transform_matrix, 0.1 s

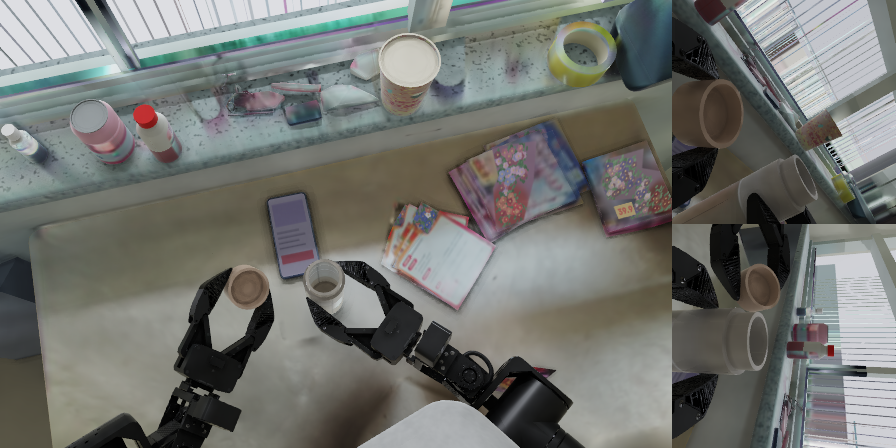R 367 -9 160, 75 64 -12, 65 -76 1, 63. L 393 102 171, 82 -57 -7, -52 -68 -52, 62. Camera 190 12 1021, 29 -7 -95, -23 -97 0
right matrix: 0.086 0.650 0.755 0.367 0.087 -0.760 0.644 -0.009 0.992 0.010 -0.122 0.160; gripper: 0.063
left matrix: -0.253 -0.518 0.817 0.393 -0.459 -0.679 -0.573 0.102 0.852 -0.520 -0.066 0.171; gripper: 0.062

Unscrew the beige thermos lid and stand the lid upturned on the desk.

right matrix: 0.094 0.657 0.748 0.362 0.087 -0.754 0.651 -0.008 0.992 0.004 -0.128 0.151; gripper: 0.050
left matrix: -0.127 -0.574 0.809 0.383 -0.378 -0.726 -0.574 0.101 0.917 -0.378 -0.125 0.137; gripper: 0.050
